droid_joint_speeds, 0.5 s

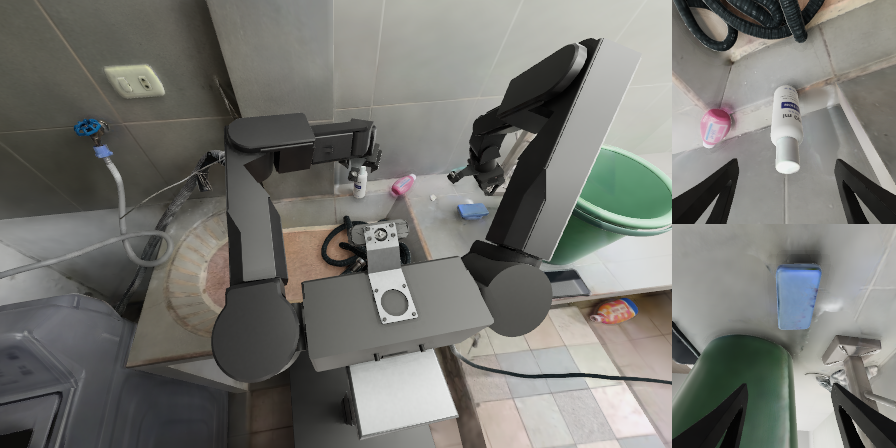R joints 45 153 7 -89 -64 46 21, 492 -469 162, -10 -41 -91, 99 -10 -7, 64. L joints 101 -1 -102 80 -66 -51 61, 618 -85 189, 24 -11 -97, 42 91 0, 75. Torso joints 12. Base. Camera -13 107 781, 58 -10 -81, -18 -98 0

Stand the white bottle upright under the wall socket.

[-0.04, 0.02, 0.01, 0.00, 0.00, 0.04, -0.02, 0.34, -0.03, 0.07, -0.02, -0.17, -0.02, 0.04, 0.01, 0.26, 0.000, 0.000, 0.000, -0.002]
